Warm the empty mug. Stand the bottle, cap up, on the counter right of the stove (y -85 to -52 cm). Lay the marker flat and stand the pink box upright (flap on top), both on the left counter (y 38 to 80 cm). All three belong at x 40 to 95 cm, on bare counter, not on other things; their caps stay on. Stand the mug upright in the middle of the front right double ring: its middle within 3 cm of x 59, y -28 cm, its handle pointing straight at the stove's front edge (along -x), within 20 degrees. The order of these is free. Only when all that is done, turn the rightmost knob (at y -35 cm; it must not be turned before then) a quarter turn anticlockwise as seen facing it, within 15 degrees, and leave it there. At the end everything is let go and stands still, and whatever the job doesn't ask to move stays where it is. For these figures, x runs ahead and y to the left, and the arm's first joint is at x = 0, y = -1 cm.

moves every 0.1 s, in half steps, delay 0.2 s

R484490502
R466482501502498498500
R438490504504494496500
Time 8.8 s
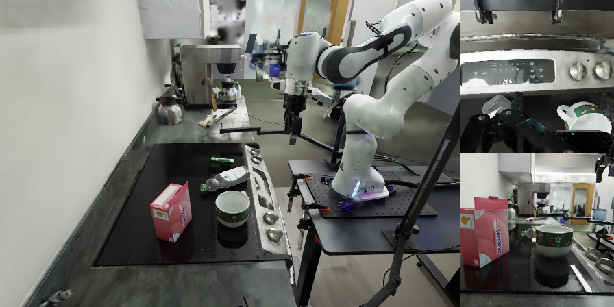C530 R554602449498600495500495400084e672511466

R414502506507490491500
R398516510509484487500
R391528511510480483500
R387536513510478481500
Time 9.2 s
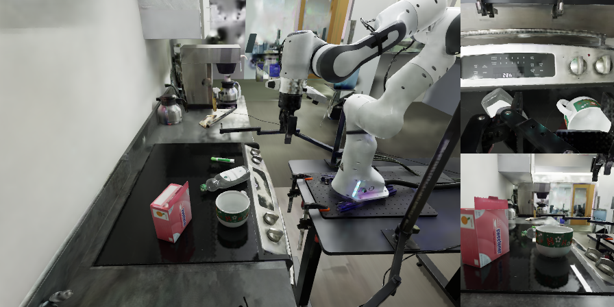C530 R548601449498600497502497400084e665507466

R385540513512478481500
R409530513509484485500
R409532513509482485500
R407532515508480483500
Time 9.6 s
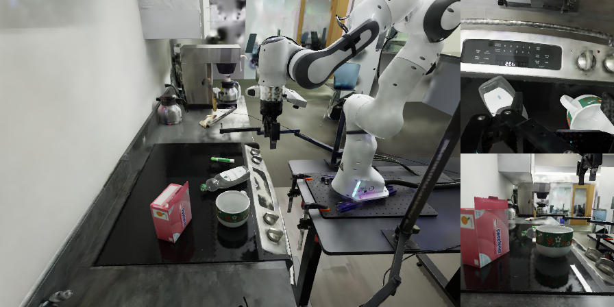C530 R535606449506600502511501401084e644500463

R401534516510478483500
R419528514509484485500
R419532514508484483500
R417534516508482481500
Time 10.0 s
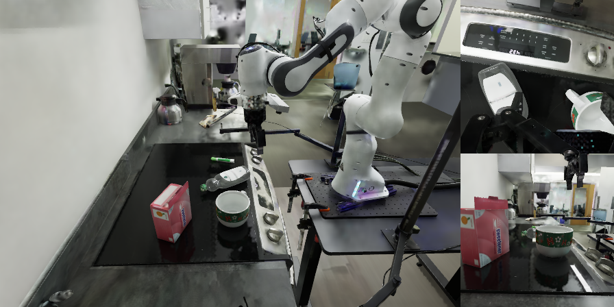C530 R524611450512599506520504402084e626498461

R409536517508478479500
R423526514506482481500
R421532514508482481500
R417534514508482479500
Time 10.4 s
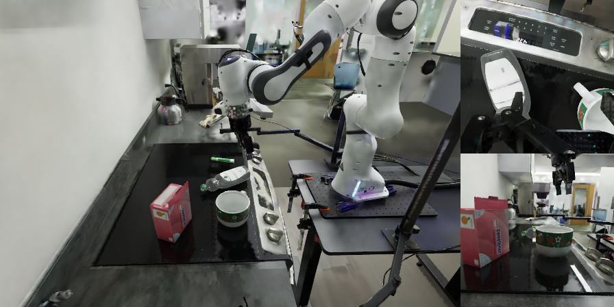C530 R514617451519598511528505404084e610501460

R409538515508480479500
R423530512506484483500
R421534510506484481500
R419536510506482479500
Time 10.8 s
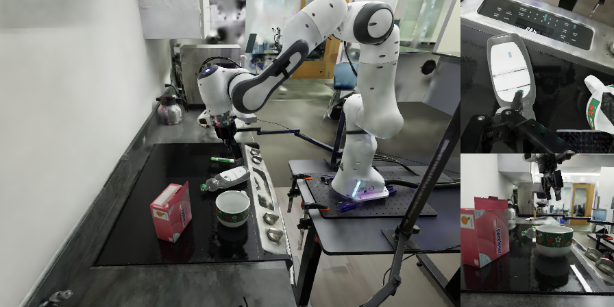C530 R504623452525595515536505407084e594506458

R409540511506480477500
R426530507504484483500
R428532505504484483500
R432528505506484483500
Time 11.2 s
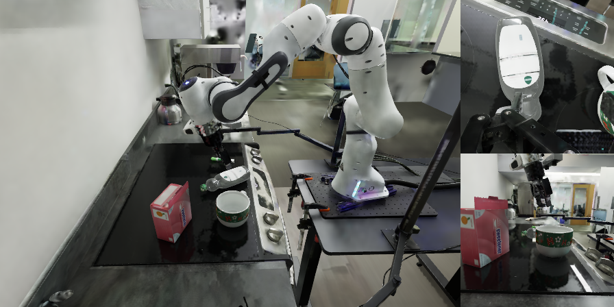C530 R496628453531593519542504410084e582513457

R426528505506484483500
R424530503505486485500
R428530505505488485500
R440524504503490488500
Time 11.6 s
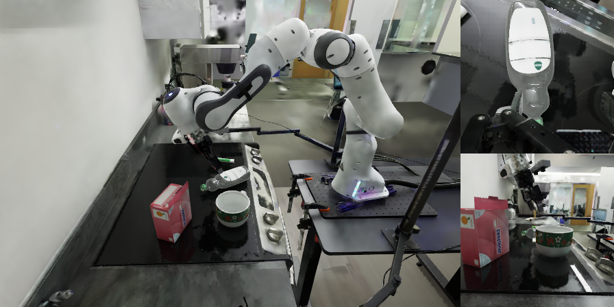C530 R486635454537590523549502413084e570524455

R448520505503492492500
R458516506503492494500
R464512506504494496500
R471508507502494498500
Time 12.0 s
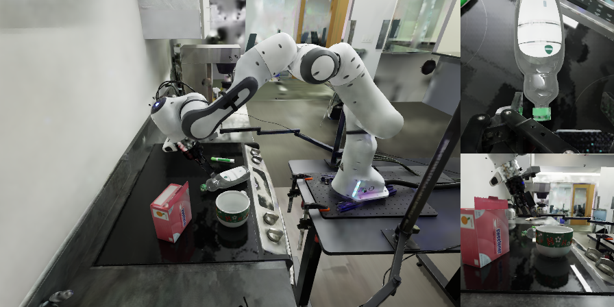C530 R480640454541588525552500415084e562534454

R475506507502496498500
R477506508502496498500
R479506508504496496500
R481504510504496496500
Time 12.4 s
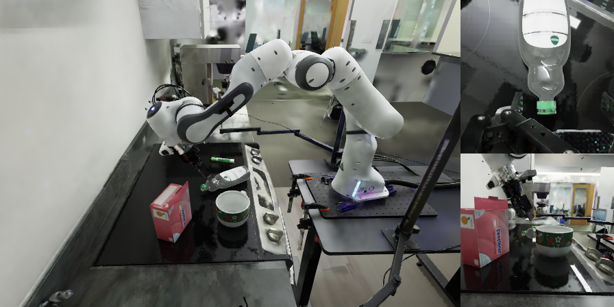C530 R477643454541588525553500415084e559538454

R483500510
R485496508
R487494507
R489492507
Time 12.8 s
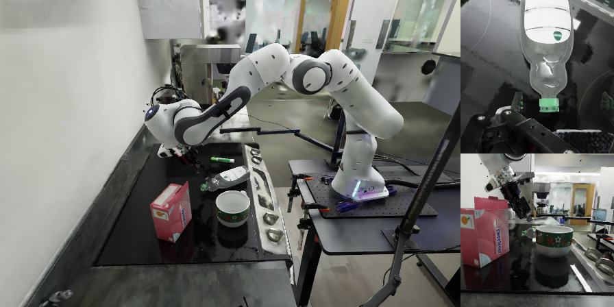C530 R475644455542587526553499415084e557541454

R491490507
R493492507
R494496505
hold
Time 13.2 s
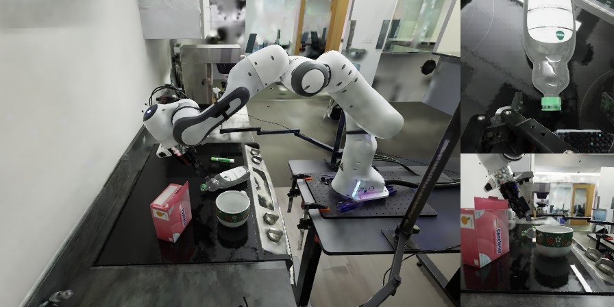C530 R474644455542587527554500416084e557543453

hold
hold
hold
hold
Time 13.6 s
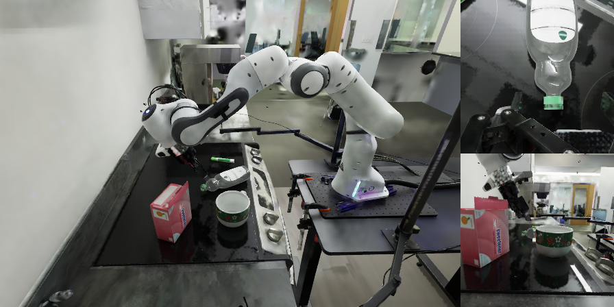C530 R474643456542586527554500416084e556543453

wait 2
R513520509
R524542516
R536566523
R545584528
R538568522
R536556519
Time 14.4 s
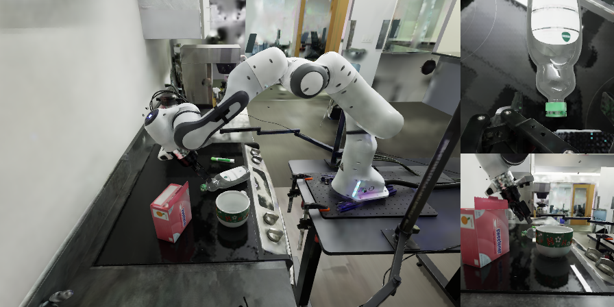C530 R476649458543586528555500416084e556544453

R532546515
R527540511497502506500
R525534510496502504500
R523524508
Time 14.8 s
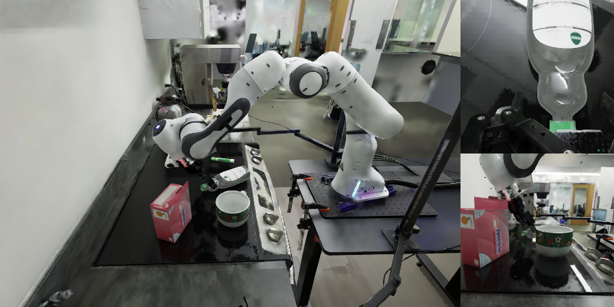C530 R480658461544585529555500417084e556544454

R521518506
R517514504498502504500
R516510502499502506500
R514506503499502506500
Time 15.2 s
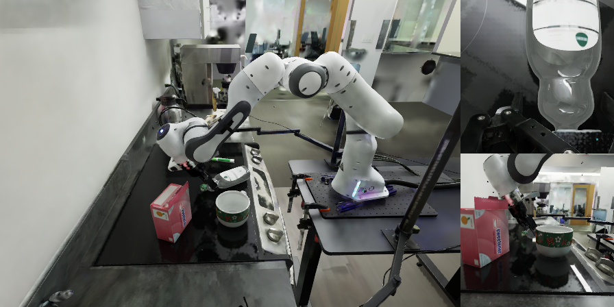C530 R482662462544585528555499417084e556544455

R512502501498504504500
R512500501498504504500
R512498499498504504500
R512498499498504504500
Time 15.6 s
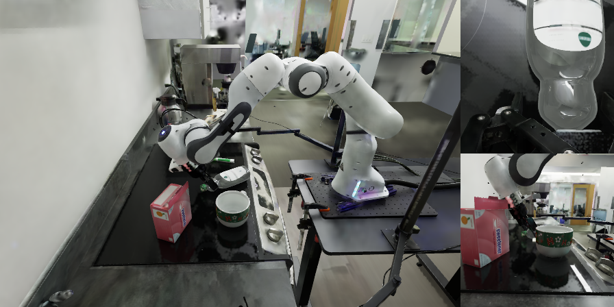C530 R482663462543585529556500417084e556544455

R514498499
R514498499498504502460
R512500497498502500460
R508500495498500500460
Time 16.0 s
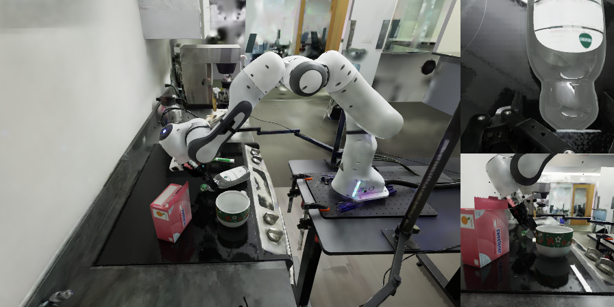C530 R483663463542586528555501417083e556542455

R503502494498500500460
R500502496500500500460
R498502498500500500460
R498504500500500500460
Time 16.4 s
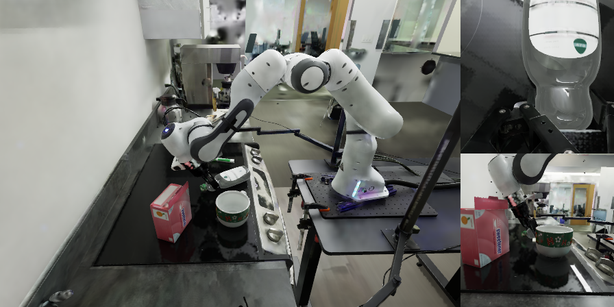C530 R484663462542587527555500416057e557541456

R498502500500500500460
R498502500500500500460
R498502500
R498502500
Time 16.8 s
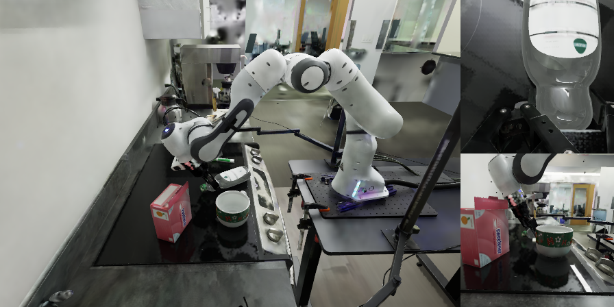C530 R484663462542587527554500416056e557540456

R498502500
R498502500
R498486500
R498470500
R498442500
R498416502
R502424502
R506444501
R510468501
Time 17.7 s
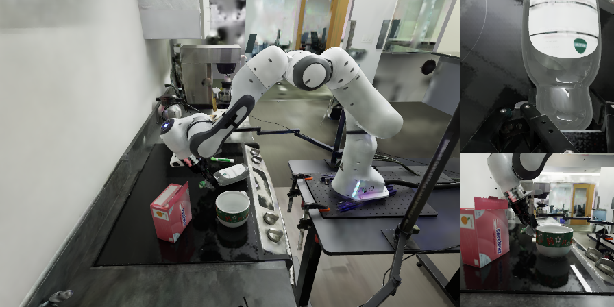C530 R483657462541587527554501416056e559538456

R512486501
R514492501499498494490
R510492501
R506492499
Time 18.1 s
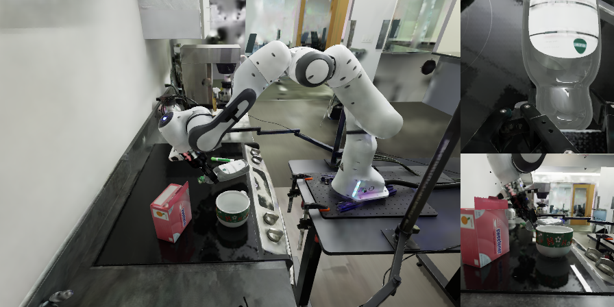C530 R483653462541587527554501416056e560536456

R502494500
R500494500
R500496500
hold
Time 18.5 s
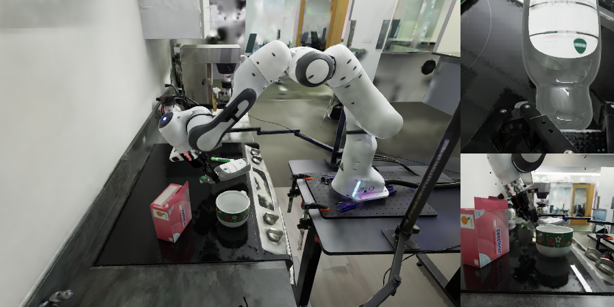C530 R484652462542586528555500416056e560536456

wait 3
R494492521
R488484543
R477476569
R466470586
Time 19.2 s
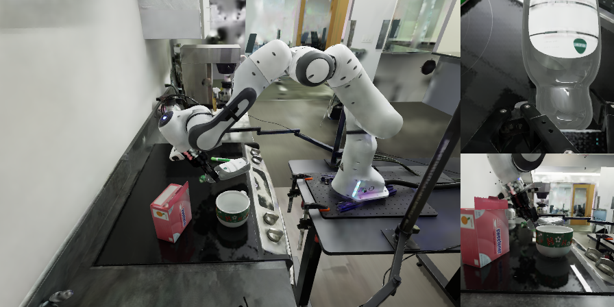C530 R484651463542587527555500416056e560535457

R457466591
R462476566
R458478564
R452482565
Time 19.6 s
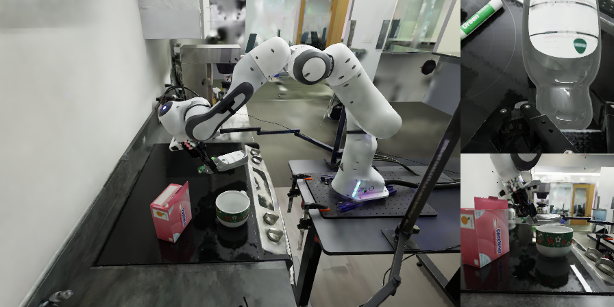C530 R481647475542587526554499416056e560535461

R443482576
R448492563
R444494568503500508490
R441492570501500512490
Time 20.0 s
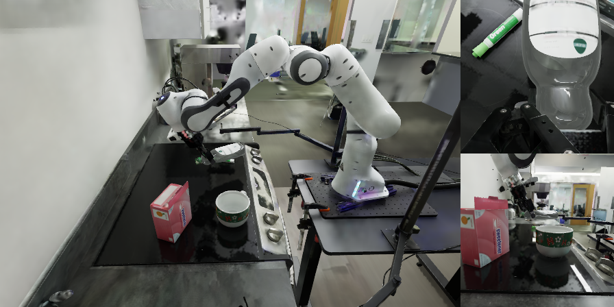C530 R477642484542587525554498416056e560536464

R435486579500500516490
R440492564500500516490
R438492566496500522490
R434492567493502529490
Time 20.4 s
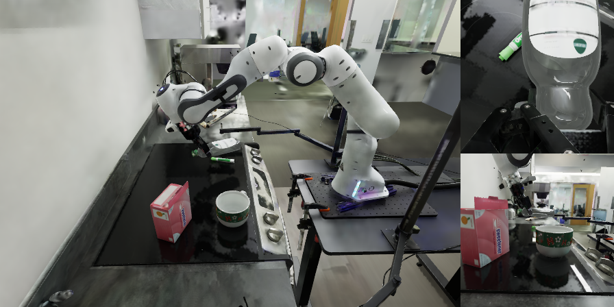C530 R472638494538589524553500415056e559537467

R434490569491502533490
R437480573489504535490
R439474574488504537490
R446474568487504535490
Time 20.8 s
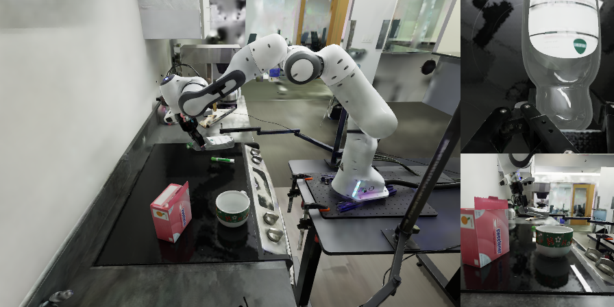C530 R466637503529593522552504415056e560537472

R450474565485504536490
R452476565485502536490
R454478559485502534490
R456476561485502536490
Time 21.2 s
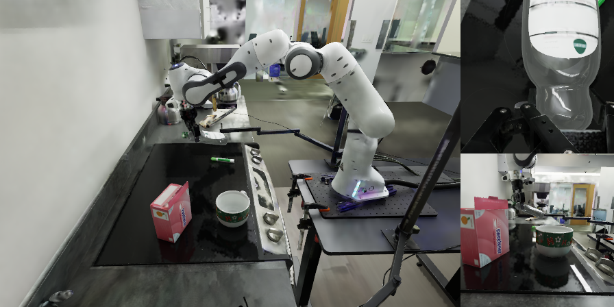C530 R457631517510598515549508413056e563535479

R454474563485504536490
R456476561485504536490
R456474565485504536490
R456472567483502536490
